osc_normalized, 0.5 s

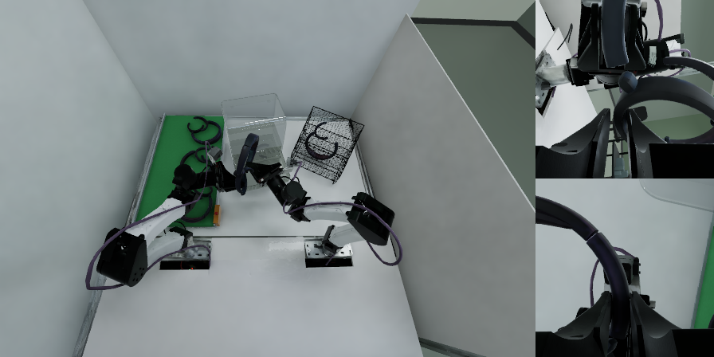R 244 32 303, 79 57 22, 25 2 -97, 15. L 174 64 292, 16 -98 7, -17 4 98, 12. Camera -164 1 964, 47 -4 -88, -2 -100 4

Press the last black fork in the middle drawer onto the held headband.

[0.003, -0.016, -0.012, -0.042, 0.027, -0.042, 1.00, 0.020, -0.006, -0.031, -0.017, -0.061, -0.074, 1.00]
